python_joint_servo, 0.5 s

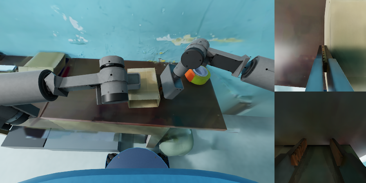R joints 5 78 -68 -85 -73 -37, 474 -121 17, -1 29 -96, -100 -4 0, 44. L joints -13 98 -75 -68 86 -86, 473 53 78, 40 -2 -91, 4 -100 4, 0. Base. Head 0 57. Camera 148 0 546, 54 0 -84, 0 -100 0
right.servo_j([0.086, 1.366, -1.188, -1.487, -1.276, -0.652])
right.gripper.move(0.044)
left.servo_j([-0.218, 1.704, -1.315, -1.178, 1.506, -1.508])
left.gripper.move(0.000)
base.move(0.000, 0.000, 0.000)
head.move(0.001, 0.998)

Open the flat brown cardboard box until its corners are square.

right.servo_j([0.085, 1.384, -1.177, -1.487, -1.271, -0.647])
right.gripper.move(0.043)
left.servo_j([-0.218, 1.724, -1.291, -1.177, 1.505, -1.506])
head.move(0.000, 0.998)
